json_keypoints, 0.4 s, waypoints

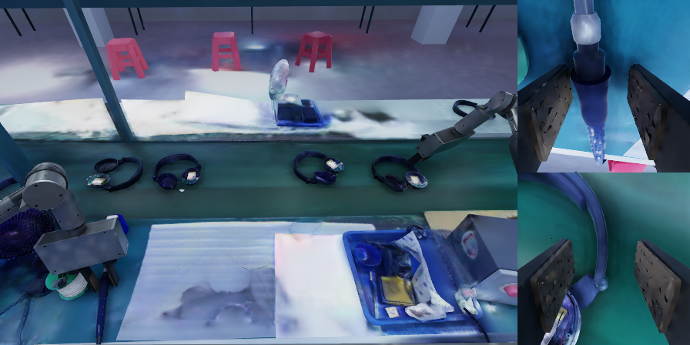R 772 -578 49, 33 15 -93, 40 -92 0, 40. L 345 378 18, -26 -7 -96, 31 -95 -1, 36. Base. Camera 81 0 623, 74 0 -68, 0 -100 0
{"right": {"points": [731.5, -596.5, 160.6, 759.5, -550.9, 49.1, 783.7, -606.0, 48.9]}, "left": {"points": [376.0, 386.7, 133.6, 354.0, 351.6, 17.6, 336.6, 404.8, 18.3]}, "base": [0.0, 0.0, 0.000]}

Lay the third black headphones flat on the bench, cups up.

{"right": {"points": [731.5, -596.5, 160.6, 759.5, -551.1, 49.0, 783.7, -606.1, 48.9]}, "left": {"points": [376.1, 386.1, 141.5, 353.5, 350.4, 25.8, 336.0, 404.0, 26.4]}}
